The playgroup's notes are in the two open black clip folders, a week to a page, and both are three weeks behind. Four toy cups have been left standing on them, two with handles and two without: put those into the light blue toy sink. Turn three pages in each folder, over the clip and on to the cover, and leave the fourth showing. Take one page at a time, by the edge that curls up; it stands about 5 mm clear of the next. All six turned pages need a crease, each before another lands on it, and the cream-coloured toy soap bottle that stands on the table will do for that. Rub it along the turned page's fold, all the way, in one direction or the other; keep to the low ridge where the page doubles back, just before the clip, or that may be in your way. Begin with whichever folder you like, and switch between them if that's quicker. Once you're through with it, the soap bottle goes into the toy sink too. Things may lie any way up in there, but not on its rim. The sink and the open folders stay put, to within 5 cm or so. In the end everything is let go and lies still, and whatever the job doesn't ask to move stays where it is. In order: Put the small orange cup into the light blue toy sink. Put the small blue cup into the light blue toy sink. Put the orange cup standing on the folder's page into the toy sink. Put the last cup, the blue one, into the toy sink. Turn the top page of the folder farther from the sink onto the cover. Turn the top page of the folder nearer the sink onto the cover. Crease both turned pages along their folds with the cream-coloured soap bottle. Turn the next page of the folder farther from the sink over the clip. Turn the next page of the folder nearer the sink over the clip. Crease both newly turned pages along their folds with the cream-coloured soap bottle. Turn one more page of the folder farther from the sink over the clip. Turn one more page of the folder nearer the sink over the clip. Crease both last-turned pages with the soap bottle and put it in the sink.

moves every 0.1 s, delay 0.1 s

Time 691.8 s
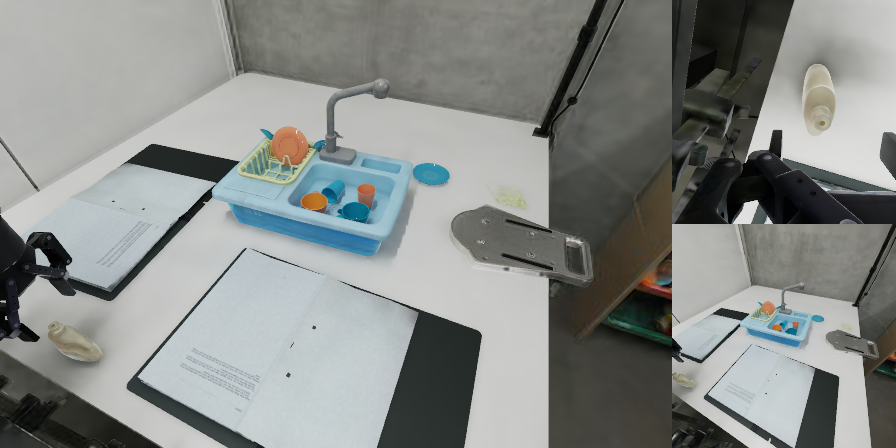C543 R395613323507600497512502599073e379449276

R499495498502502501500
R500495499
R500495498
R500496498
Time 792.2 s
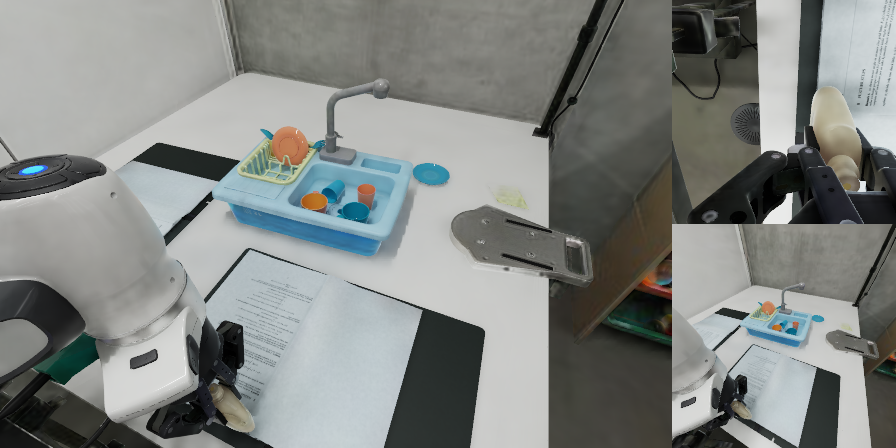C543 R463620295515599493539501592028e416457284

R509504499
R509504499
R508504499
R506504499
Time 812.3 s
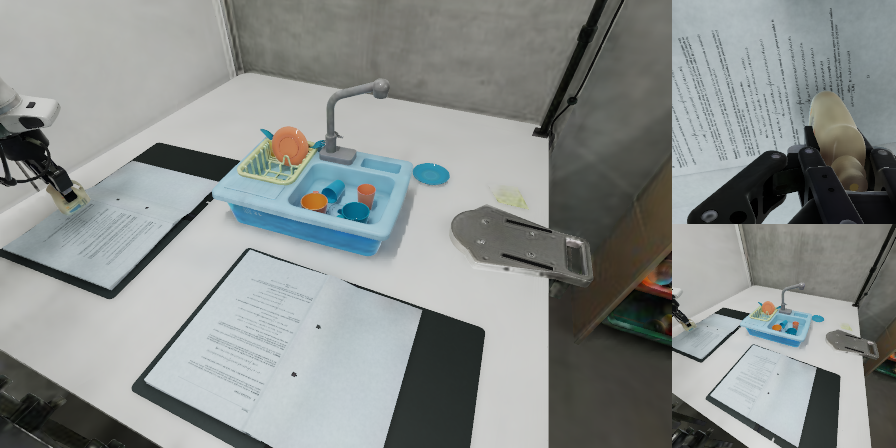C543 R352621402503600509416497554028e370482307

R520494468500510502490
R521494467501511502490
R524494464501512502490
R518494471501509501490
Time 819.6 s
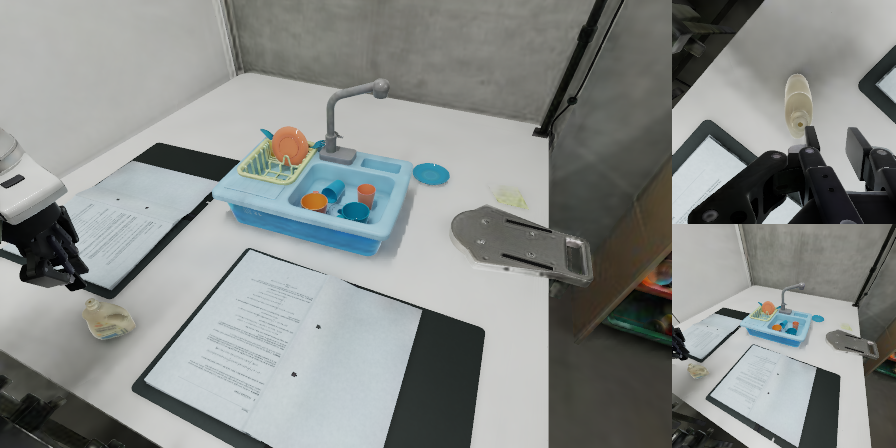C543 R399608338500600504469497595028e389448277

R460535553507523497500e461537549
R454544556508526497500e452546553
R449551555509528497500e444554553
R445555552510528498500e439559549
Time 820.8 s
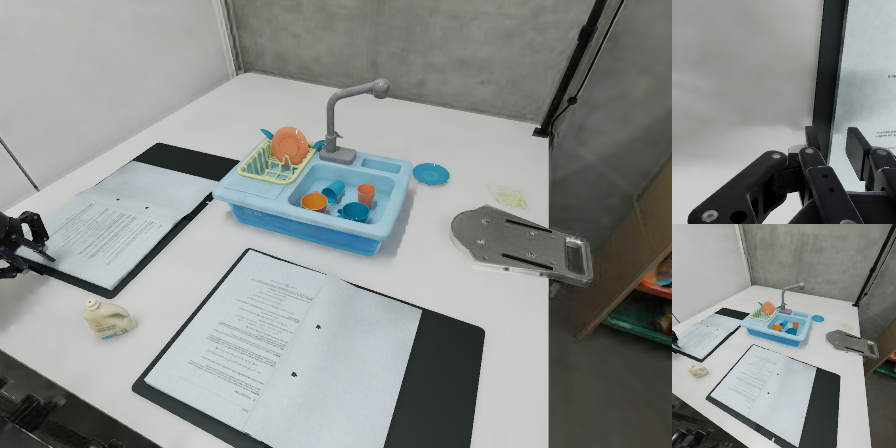C543 R355633364508597523532475591028e353477296

R503511510503503499500
R503510507
R502510506
R501510504
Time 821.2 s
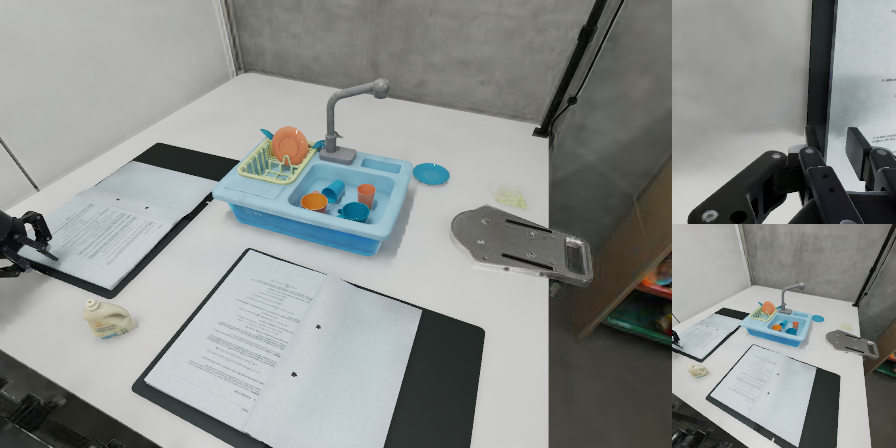C543 R355634366509597524535474590028e351479296

R501510504
R501508503
R500505502
hold
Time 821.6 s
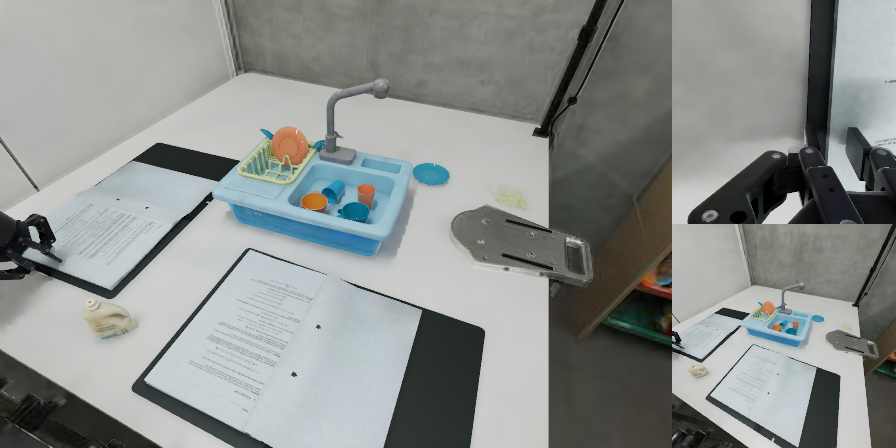C543 R356636367510596526535473590028e350481297

hold
R499497500
R500497499
R500497499
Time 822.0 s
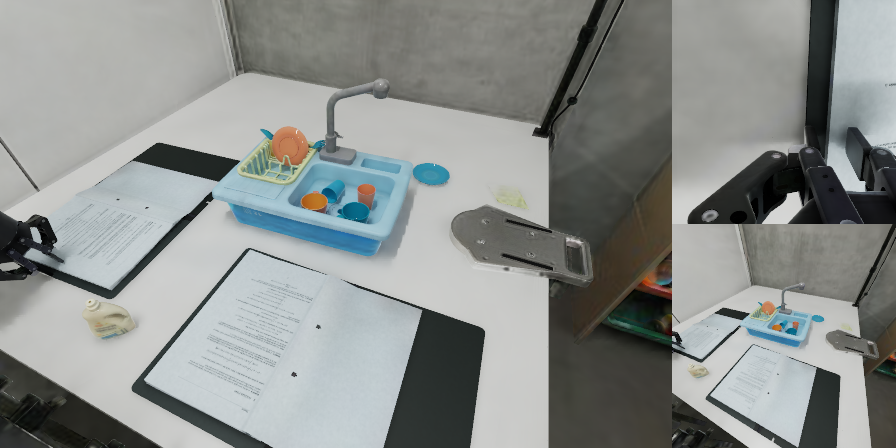C543 R356637368510596526535472590028e349482297

R500497498
R500497498
R500497498
R500497498
R500497498
R501498501
R502499504
R503500505
R503501506
R503502506
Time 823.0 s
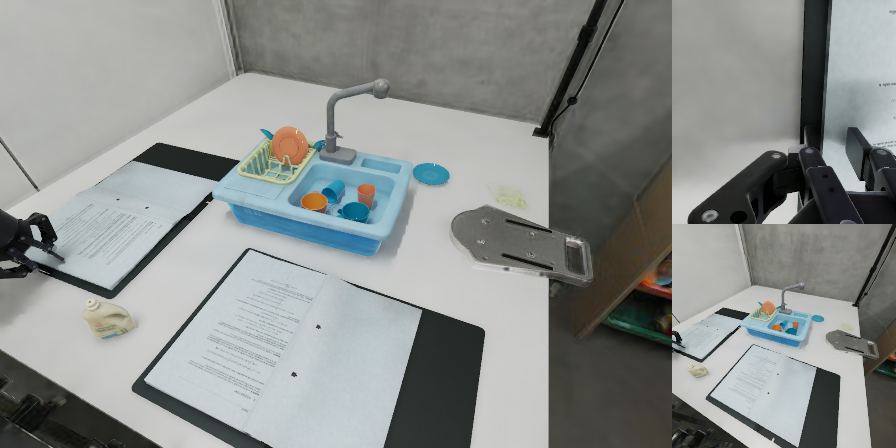C543 R356636368510596527535472589028e350482297

R502502507
R502503507
R502503507
R501504505
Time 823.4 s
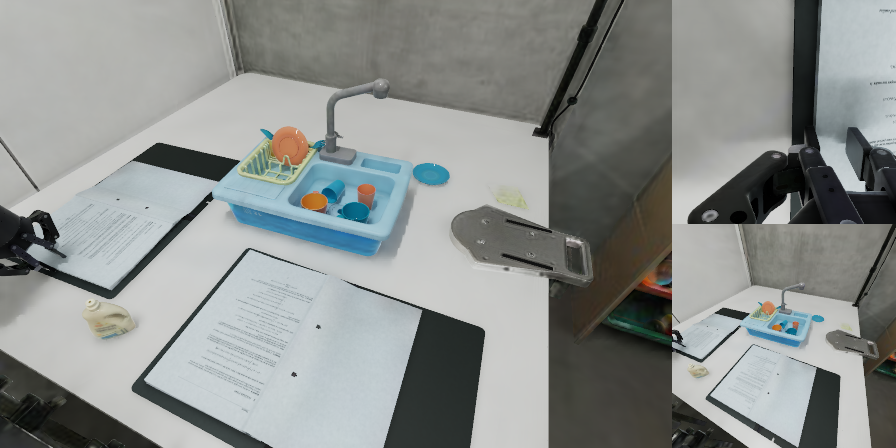C543 R357636370510596527535471589028e350482297

R501505504
R501501504
R502498506
R503493508
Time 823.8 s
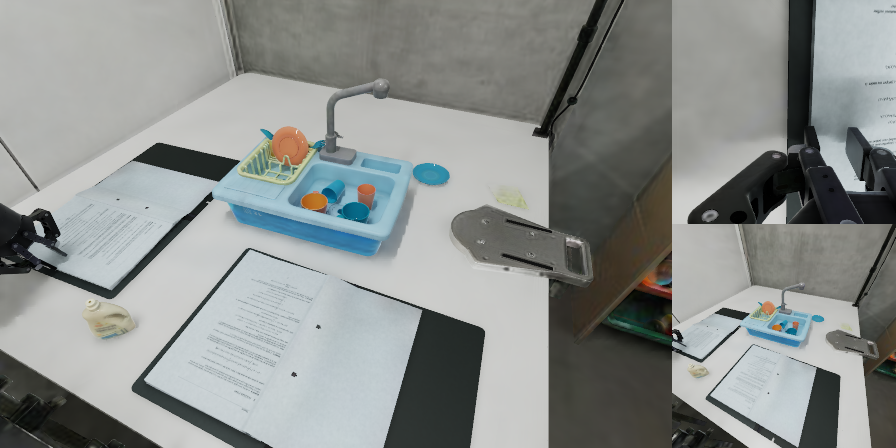C543 R357635371510596527535471589028e350482297

R503489510
R503485512
R504483514
R504482515498499501472
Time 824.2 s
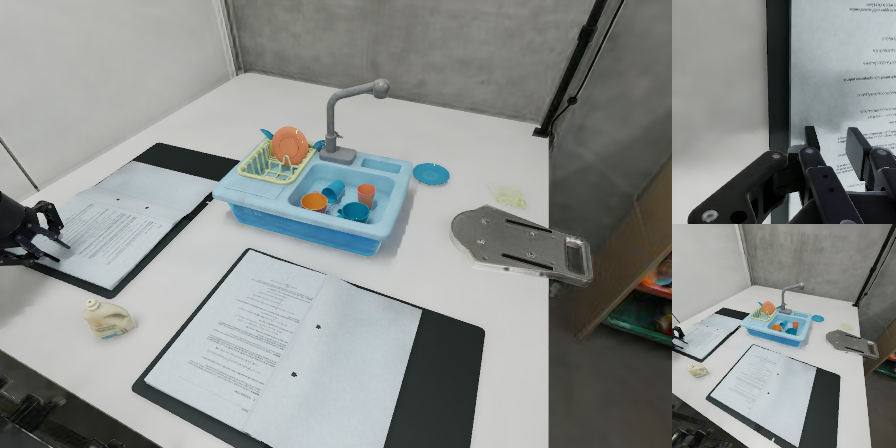C543 R358632374510596527535471589028e351480297

R504482516498499501472
R502488511498499500476
R501494506498499500485
R499499502498499500495
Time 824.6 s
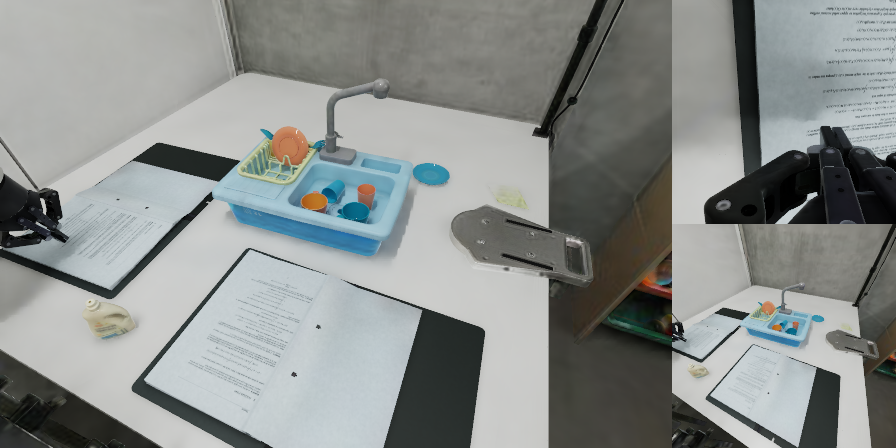C543 R360627378509596528536471589002e353477296

R498502499
R498503499
R498503499
R499502500
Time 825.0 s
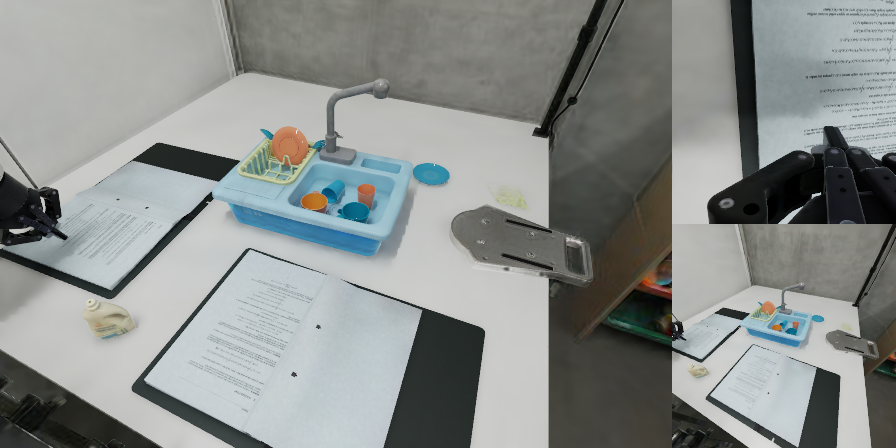C543 R360627378509596527535472589000e353477296

hold
hold
hold
hold
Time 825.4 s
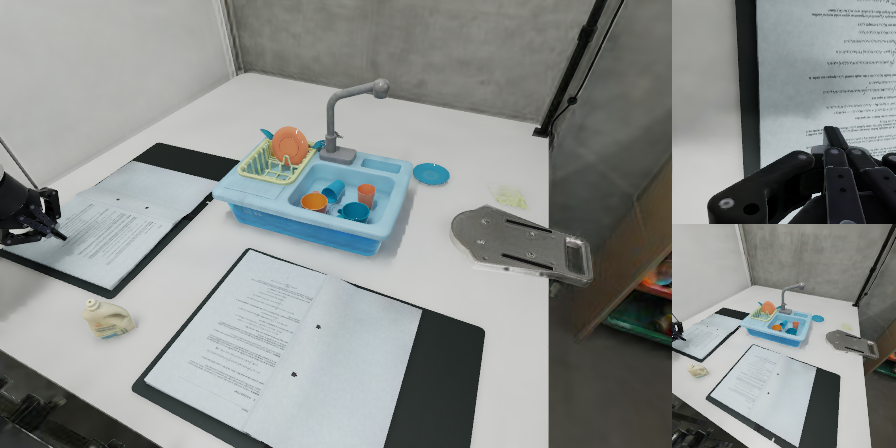C543 R360627378509596526534472590000e353477296

hold
hold
hold
R498503493500500500528
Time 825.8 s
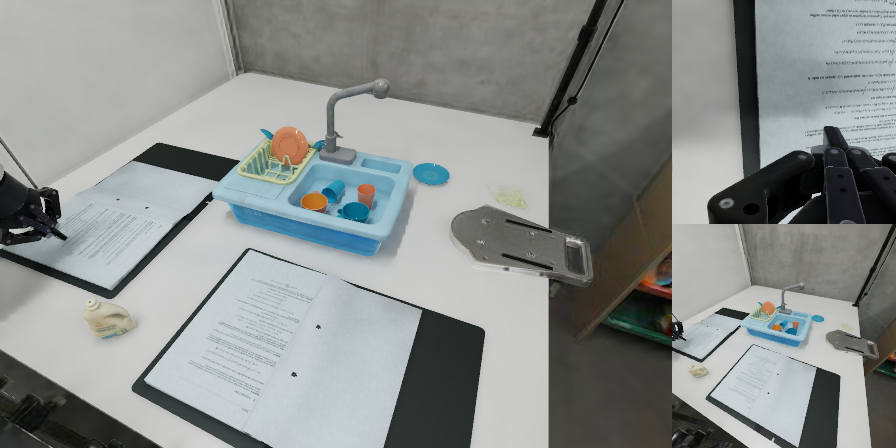C543 R360627378509596526535473589000e353477296

R495505486500500500528
R492507479500500500524
R491509473500500499515
R491509472501500499506
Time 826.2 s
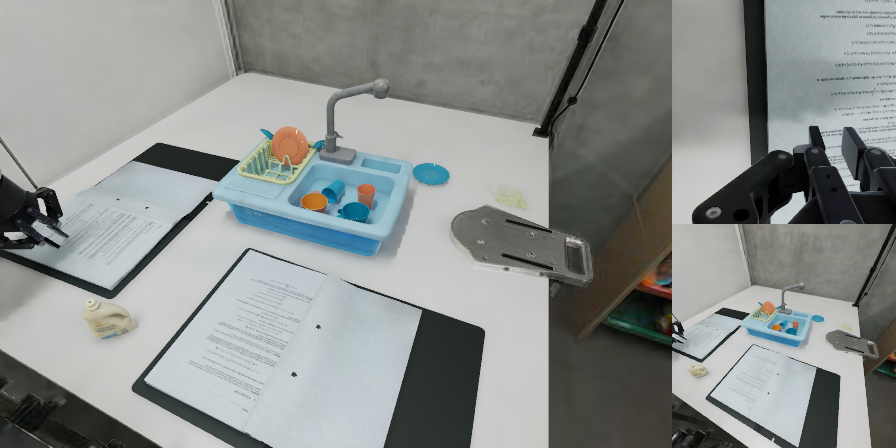C543 R358628376509596525535474590025e352477295

R492509473
R495506480
R498508486
R501510491
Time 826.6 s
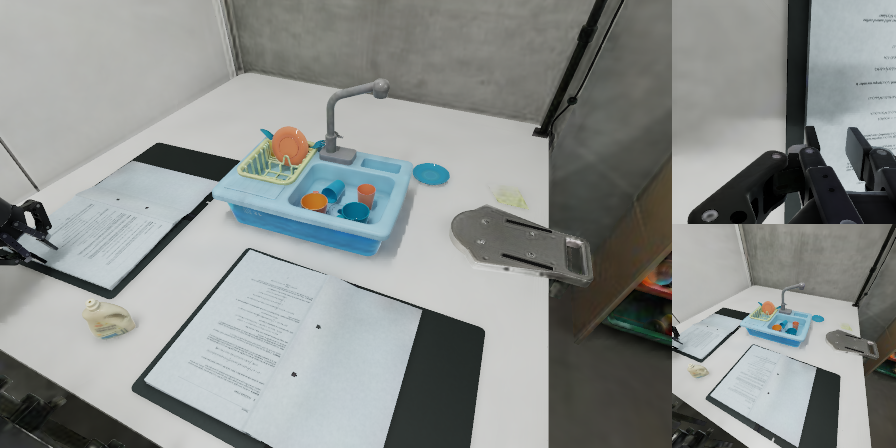C543 R355630369509597524535474590028e350477294

R502509494
R502511495
R502512497
R502511498
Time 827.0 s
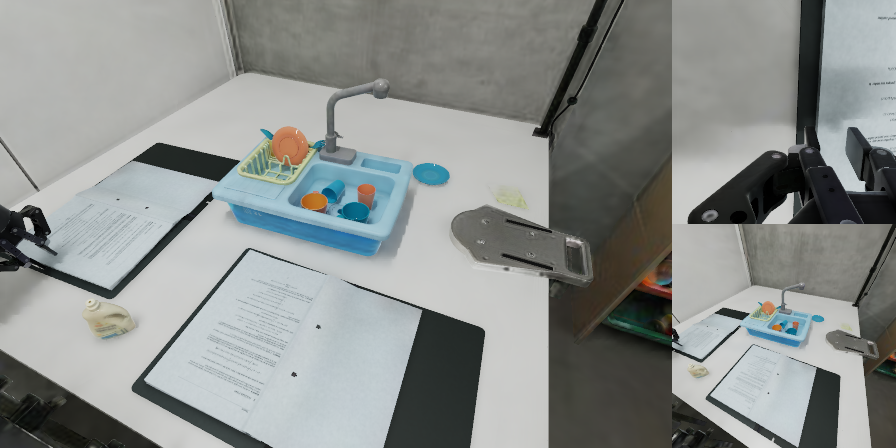C543 R355632368510597524534474590028e350478295

R502512500
R502512501
R501513502
R500510503
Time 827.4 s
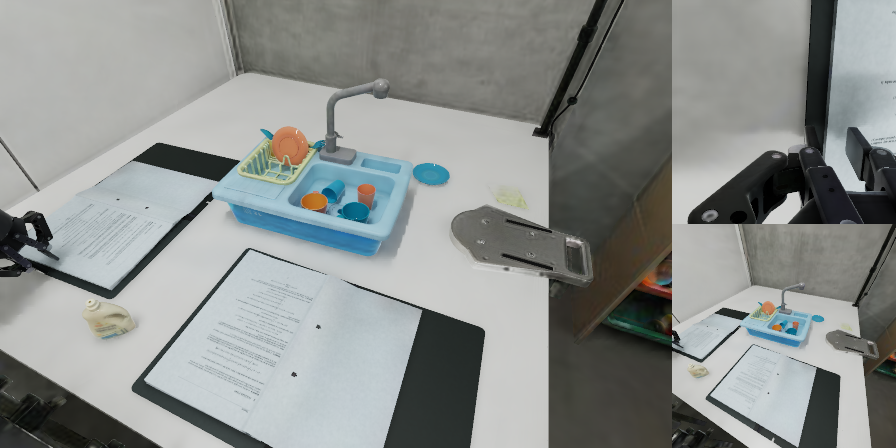C543 R355635367510597524534474590028e350480296

R500508504
R500506504
R500504503
R500504503
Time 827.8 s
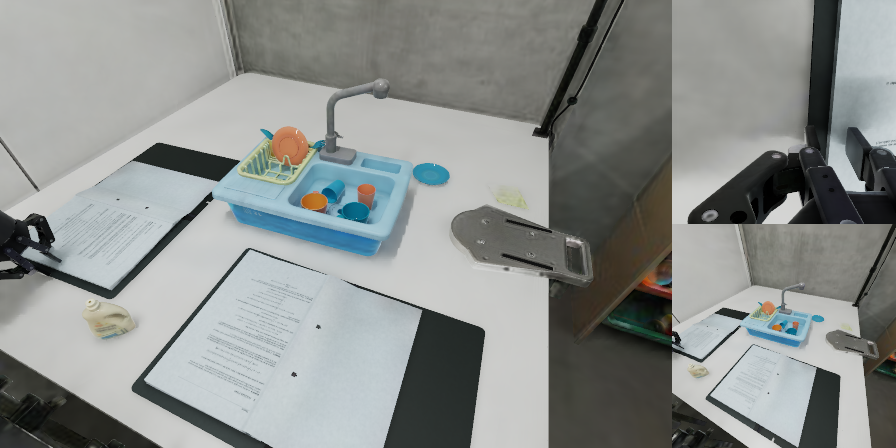C543 R356636367510597524534474590028e350481296

R500504503
R500504502
R501503502
hold
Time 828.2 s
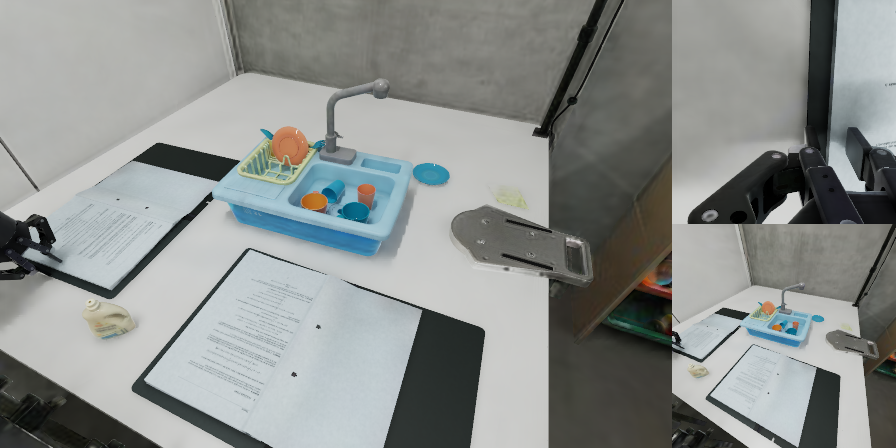C543 R355637367510596526536473589028e350482297

hold
hold
hold
hold
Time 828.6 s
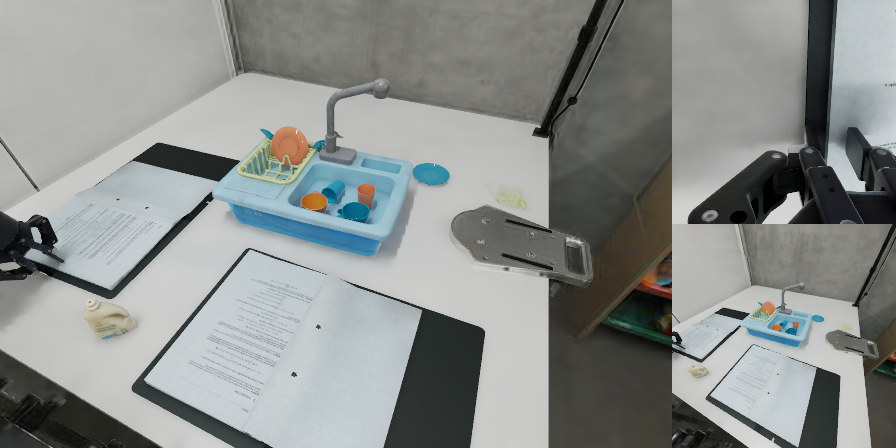C543 R356637368510596526535472589028e350483298

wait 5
R501499502
R502499505
R502499507
R503499508
R503500507
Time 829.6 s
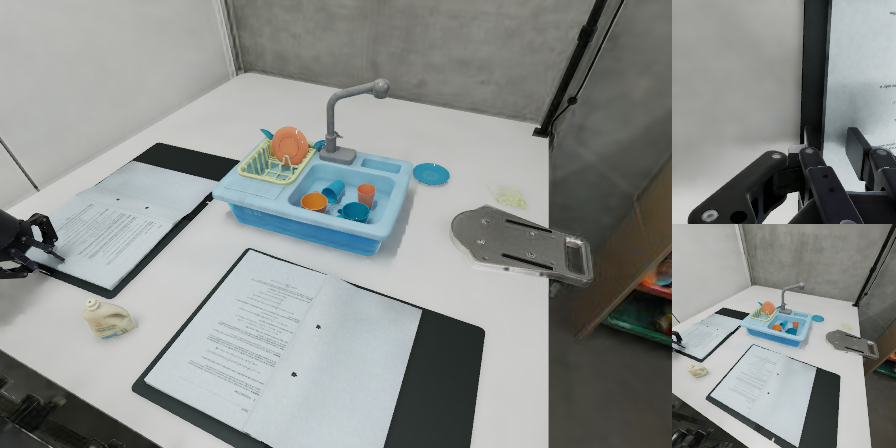C543 R356637369510596527535472589028e350483298

R504501506
R504502505
R504502505
R503502504
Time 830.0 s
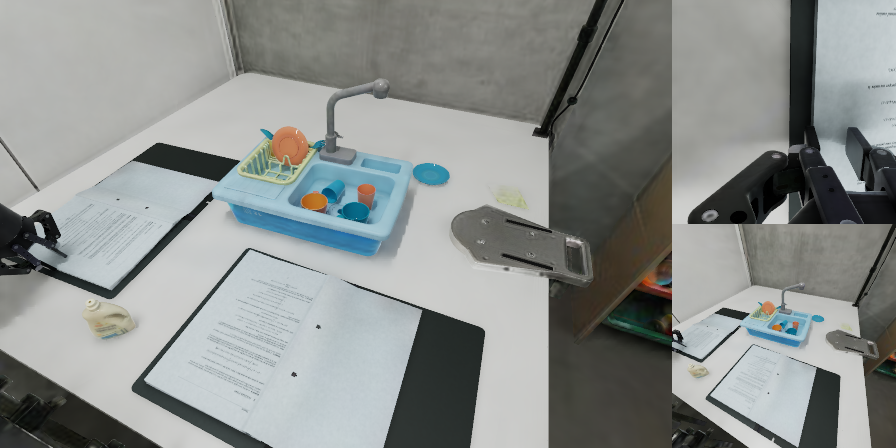C543 R356636370509596527535471589028e351483298

R502503503
R503499505
R503495506
R504490509
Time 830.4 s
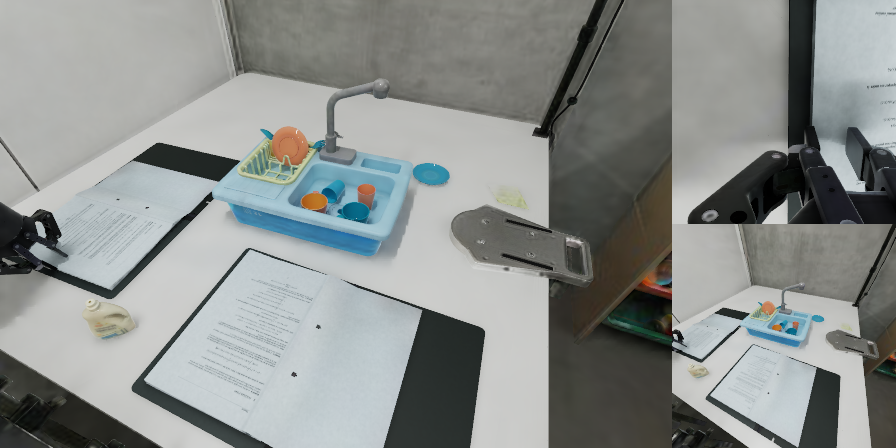C543 R356636371509596527536472589028e351482298

R505485512
R507480515
R507476516
R507474516499499499472
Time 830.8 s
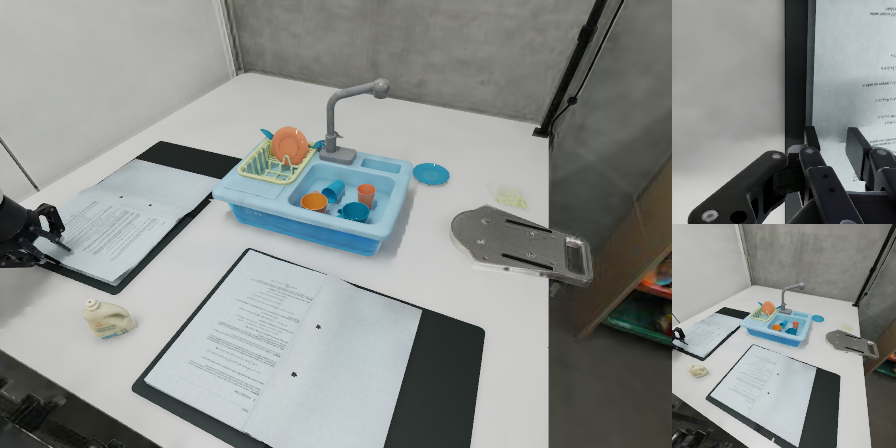C543 R358634374509596527536472589028e352482298

R506474516498499499472
R503481509498499499476
R501487503498499499486
R499493498498499499495
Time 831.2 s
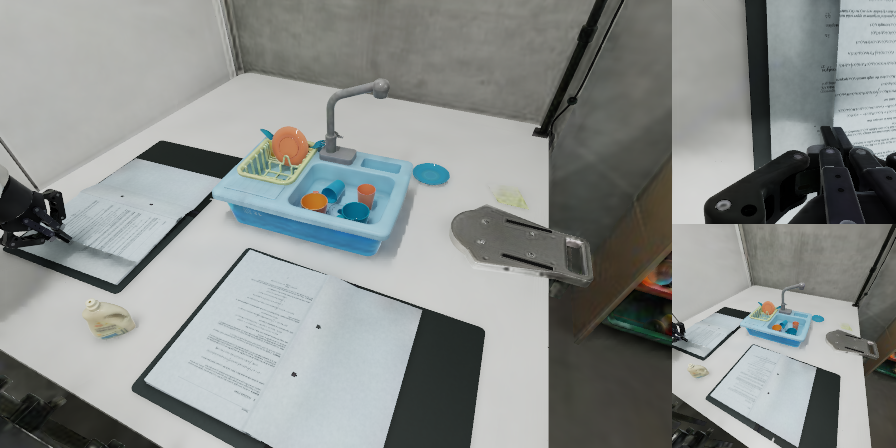C543 R360628380509596528536471589002e353479297

R499497495
R499497495
R499497495
R499497495
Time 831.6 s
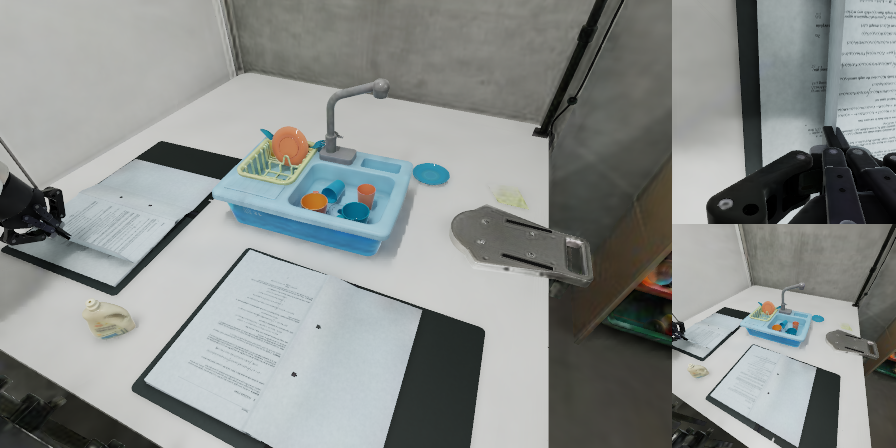C543 R360628380509596527535471589001e353478297

R499498495
R499498496
R499499496
R500499496
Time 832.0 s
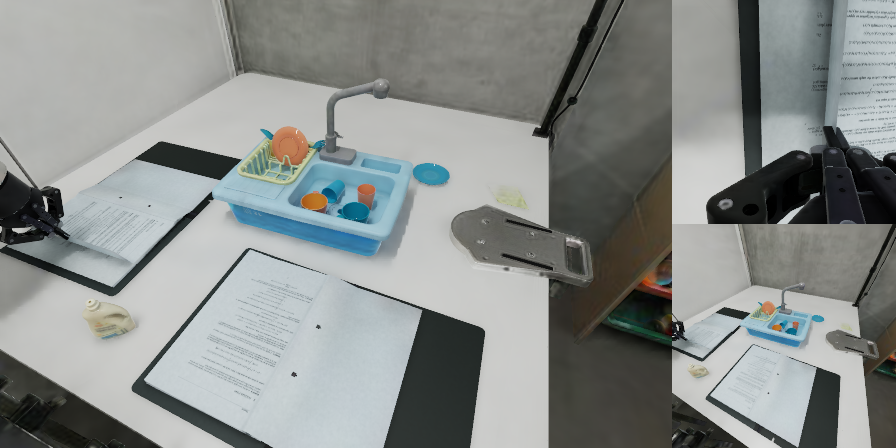C543 R360627379510596526535472590001e352478296

R501499497
R501499497
R501500498
hold
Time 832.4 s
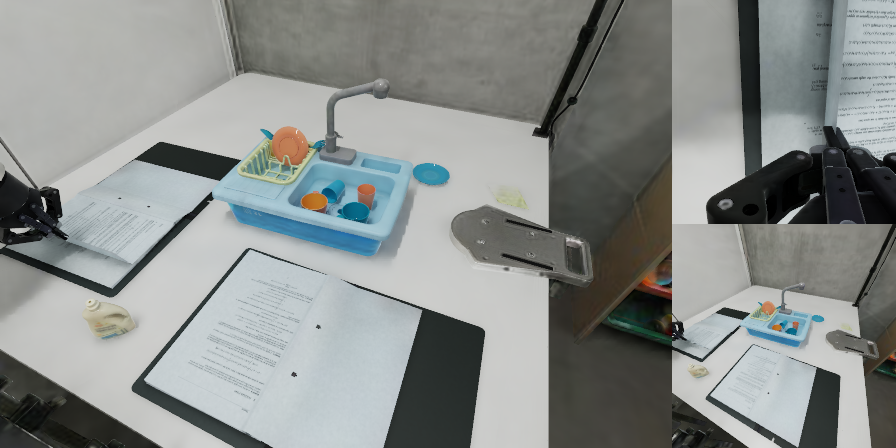C543 R359627379510596526535472590002e352478296

hold
hold
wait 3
R501478508499499501498
R501456514498499501498
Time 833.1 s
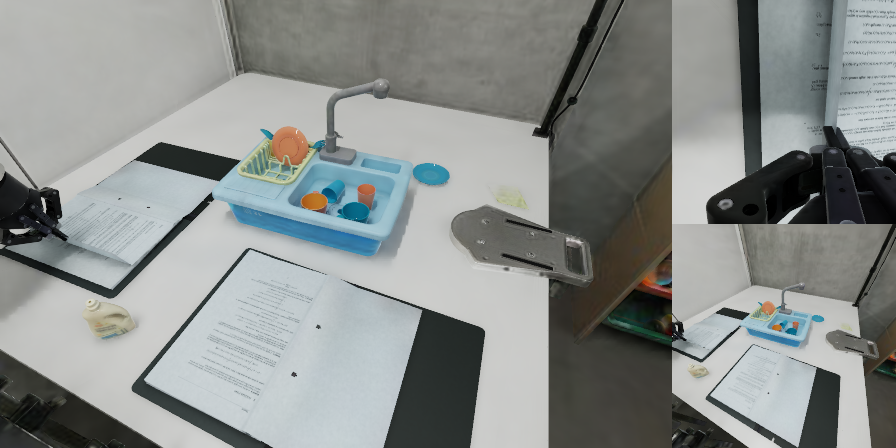C543 R360627378510596525535473590002e352476295

R503438525496498502498
R503426534495498503498
R505430545494498504498
R505440555492498504498
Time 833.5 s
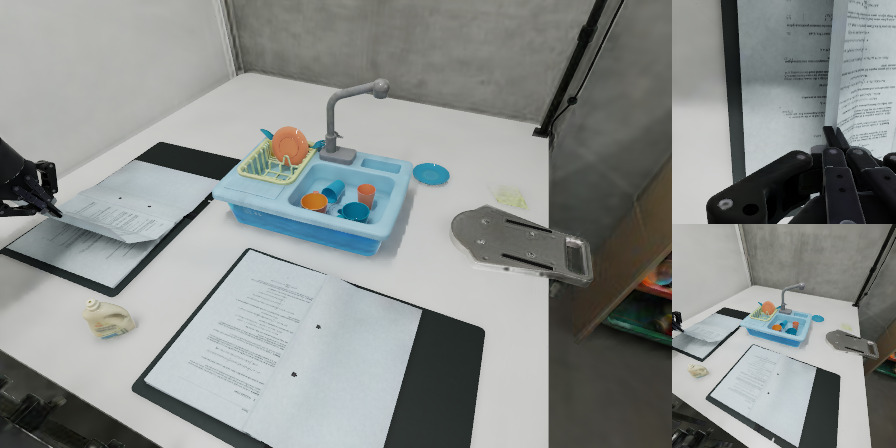C543 R362612384508597521535477591001e355469291

R505457559493498504498
R506473561494497503498
R505487552495496502498
R505496553496496501498
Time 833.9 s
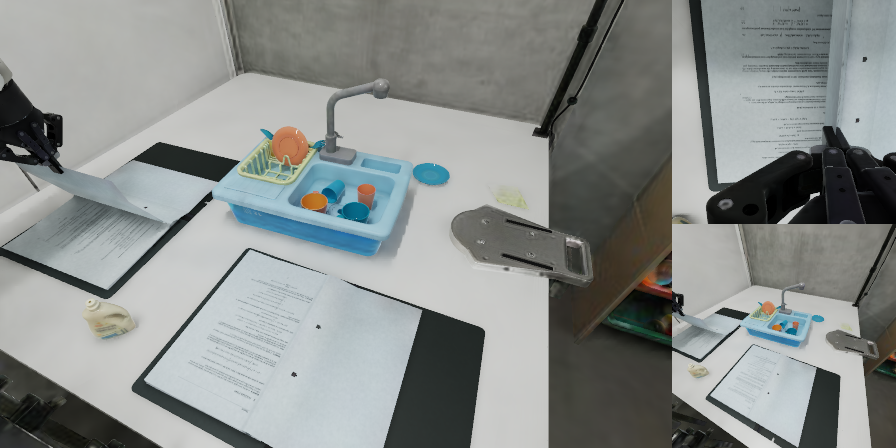C543 R365597396504599513537486592002e361466291

R504502556496496501498
R504506560496496500498
R505509563497495501498
R505515564498495500498
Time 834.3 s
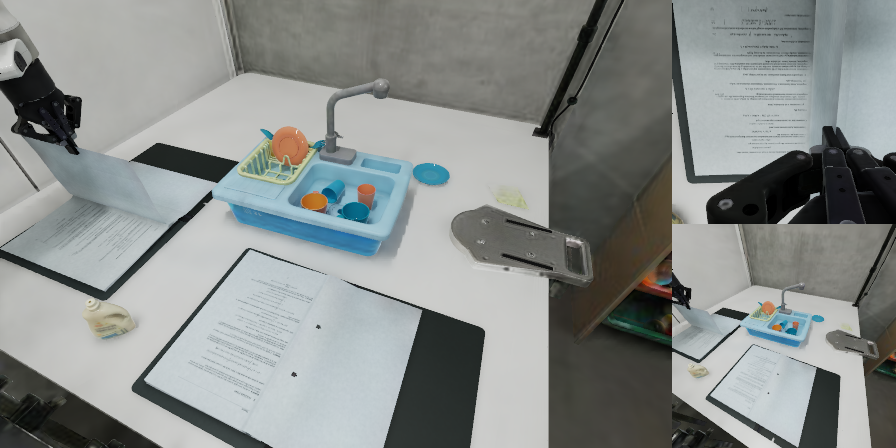C543 R369593407503600508537491592002e364471298

R505520563499495501498
R504525560500495500498
R503528557500495500498
R502528548500495501498
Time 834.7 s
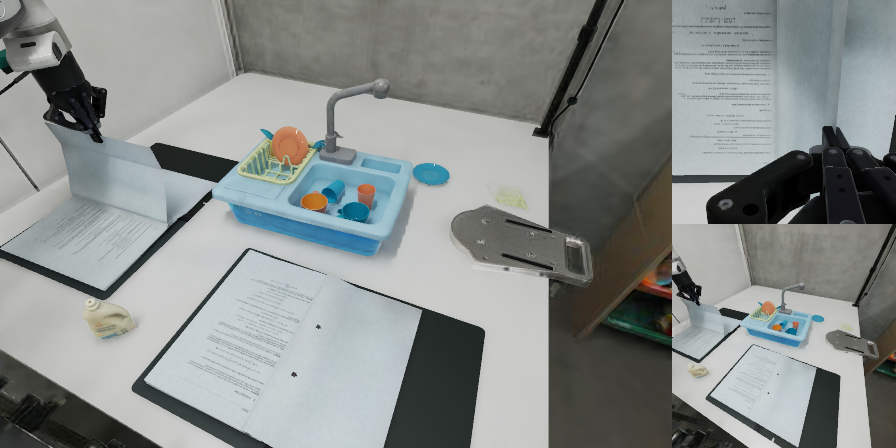C543 R374596420503600506537493593002e367482306

R501527540501496501498
R501526534501496501498
R502524530501496501498
R499519523501496501498
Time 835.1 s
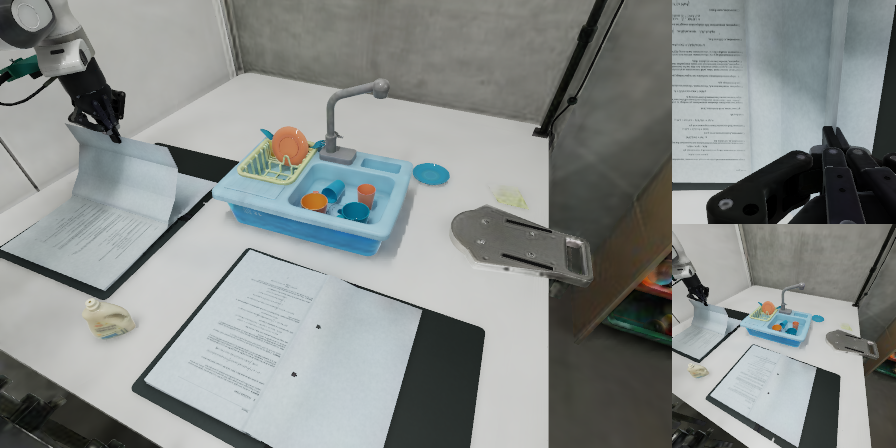C543 R377601428503600506536493593001e370492312

R497515518501496501498
R495511514500496501514
R494508512500496502510
R494507511500496502508
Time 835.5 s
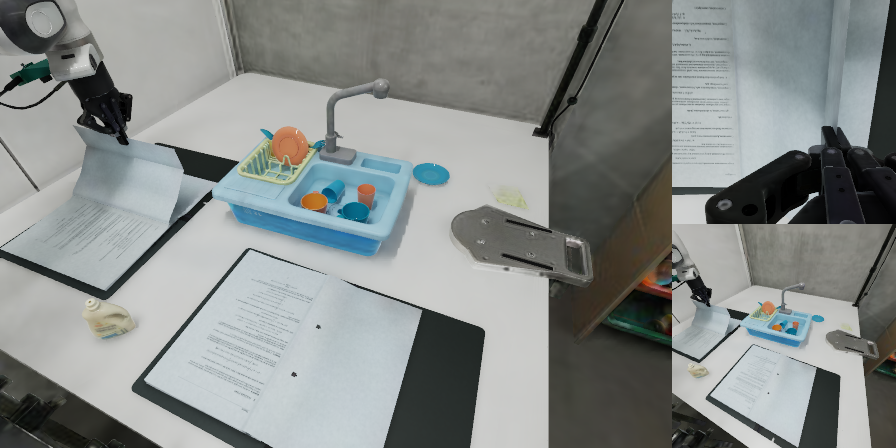C543 R378603431503600506536493593008e372497314

R493506512501497502500
R492503511502498501500
R492498510502498501500
R493494507
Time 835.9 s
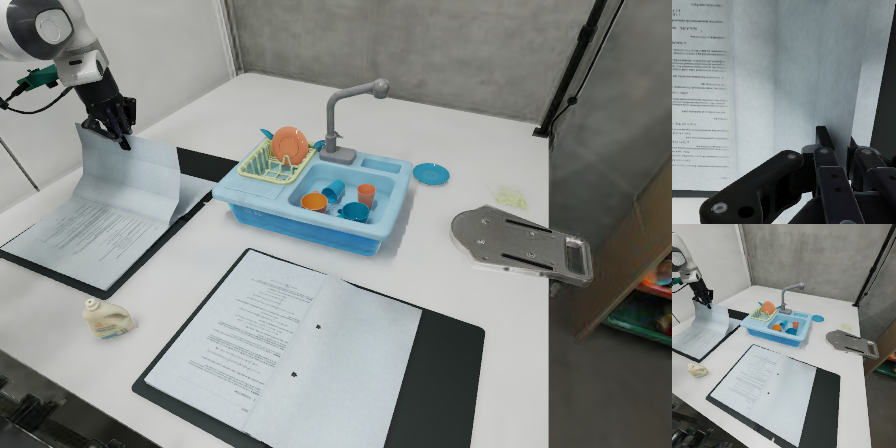C543 R378607432503600505534494594011e373501315

R495493504
R498495501
R501498499
R502500497
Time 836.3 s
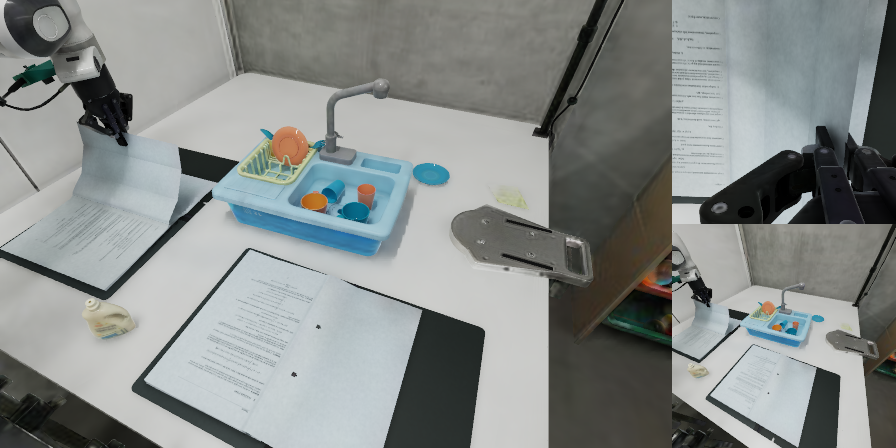C543 R376605434502600507533493594011e373502316

R502500497
R502477499500500500516
R503454500500500500516
R511456487498494499513
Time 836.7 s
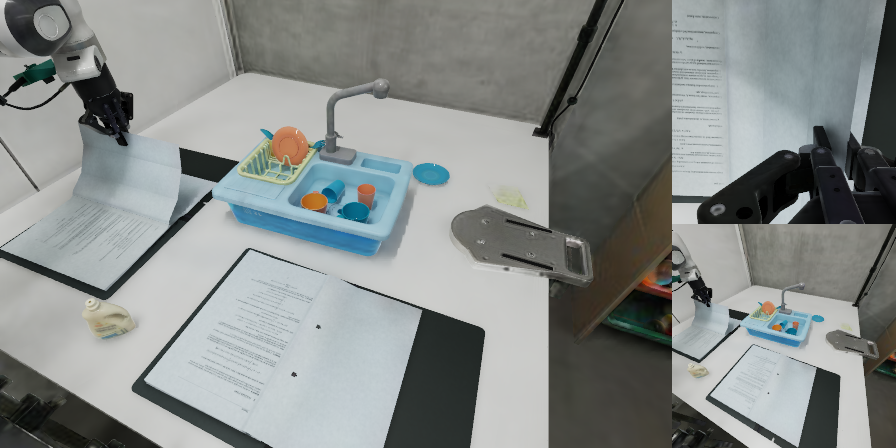C543 R376604434502600507533493594019e373501315

R518466473497488499500
R522484464496487498500
R525501454495485497500
R526509450495483496500
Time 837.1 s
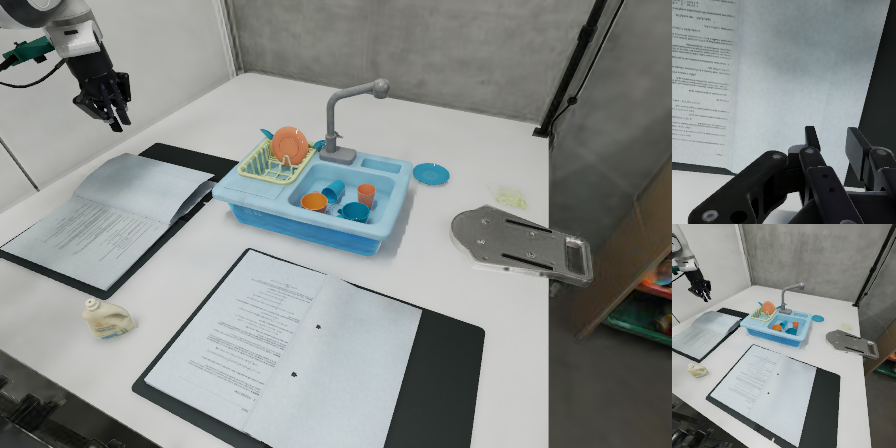C543 R380595431500600505523495597027e374493313

R524511450496483496500
R522510448496482496500
R521509447496481497500
R519507448497482497500
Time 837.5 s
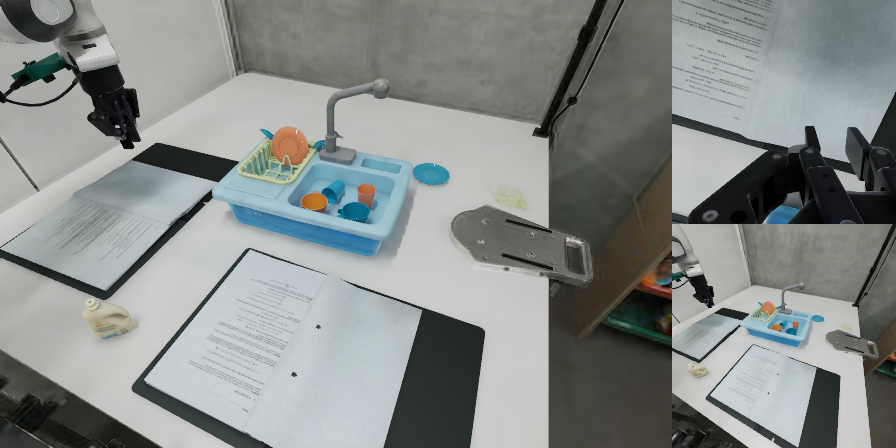C543 R388599421503600500506500600027e375486311

R520507447497482497500
R521507447497481497500
R520506448497481497500
R520506448497481497500
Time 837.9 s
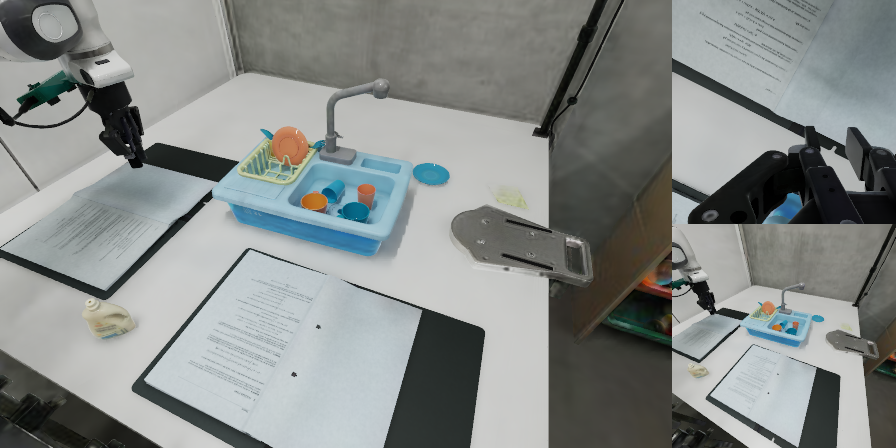C543 R396604407506600496486505599027e376480307

R521506448497481498500
R520506450498482498500
R521506450498481498500
R521506449497480498500
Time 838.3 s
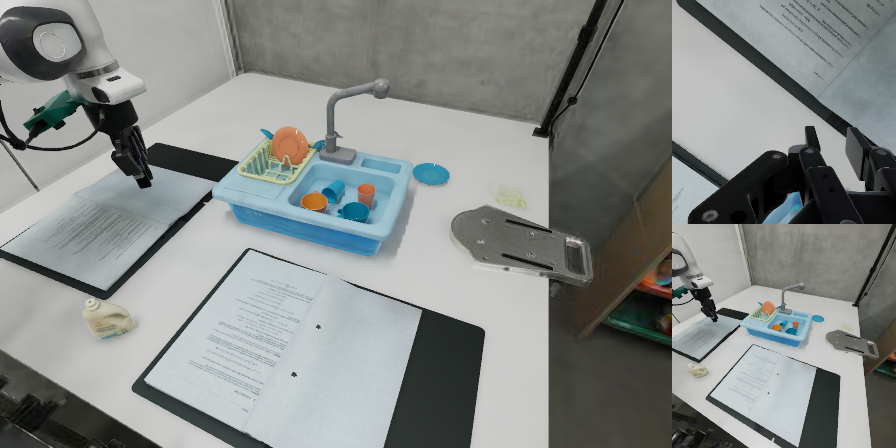C543 R403608396509599493469509595027e377475305

R520506451497481498500
R520506451497481498500
R520506451498481499500
R519505452498481499500
